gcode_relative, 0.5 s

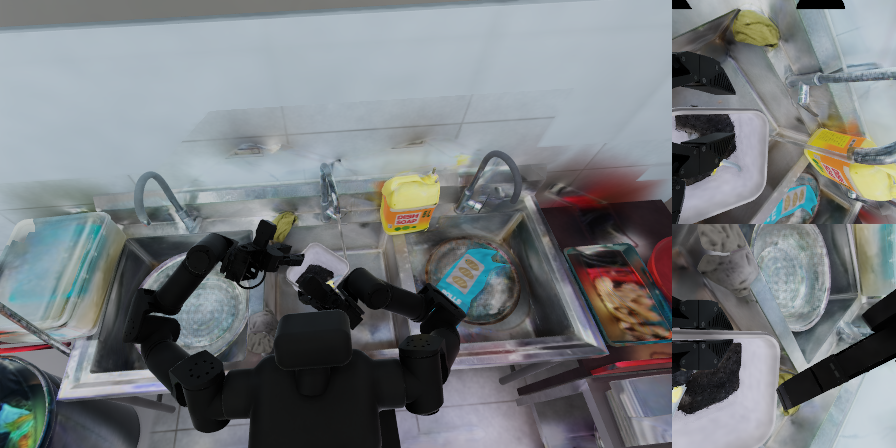R 331 39 145, 51 51 -69, 76 -64 9, 10. L 438 59 213, 45 -47 -76, -65 -76 9, 50. Camera -118 -50 1254, 53 -3 -84, -8 -100 -2

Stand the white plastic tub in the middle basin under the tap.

T1 G91 G1 X0.4 Y0.7 Z0.5 A0.0 B0.0 C0.0 S0.0
T2 G91 G1 X-0.5 Y-0.3 Z-0.1 A0.0 B0.0 C0.0 S48.3
